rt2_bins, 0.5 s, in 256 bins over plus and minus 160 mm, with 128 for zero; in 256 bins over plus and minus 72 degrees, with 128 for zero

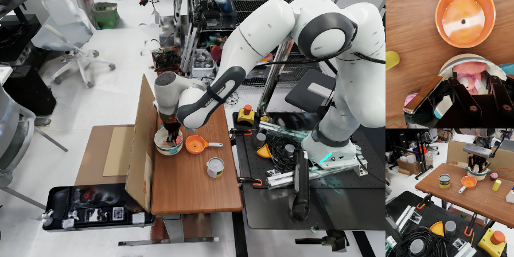R 631 -5 40, -3 0 -100, 12 99 -1, 44. Camera 527 554 824, 3 -63 -78, -100 -5 0

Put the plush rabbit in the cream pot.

0 128 128 128 128 128 128 243
